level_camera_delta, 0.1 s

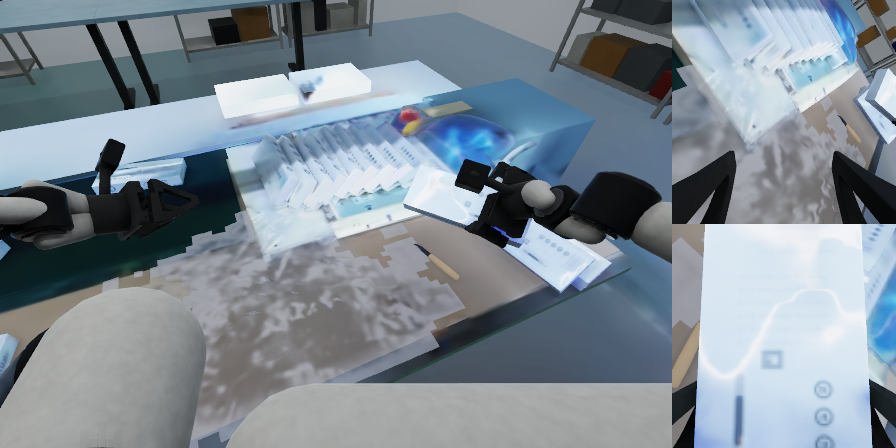R 266 427 452, -23 74 63, 43 -51 75, 88. L -259 381 410, 65 45 62, 71 -65 -27, 61. Base. Camera 575, 0 72 69, 100 1 0

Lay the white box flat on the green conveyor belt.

R484495504498491501482 L511501504500503494502 B500500500
